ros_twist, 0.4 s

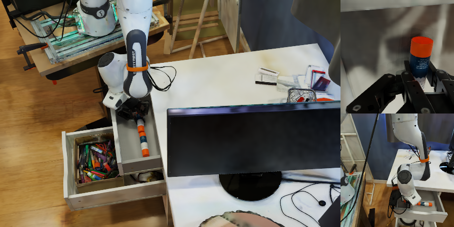R 427 -28 -123, 22 21 -95, 33 90 28, 26. Camera 1294 -366 1205, -51 28 -81, 48 88 0

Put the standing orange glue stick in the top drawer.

twist: {linear: {x: -0.001, y: 0.000, z: 0.000}, angular: {x: 0.00, y: 0.00, z: 0.01}}
gripper: {position: 0.037}
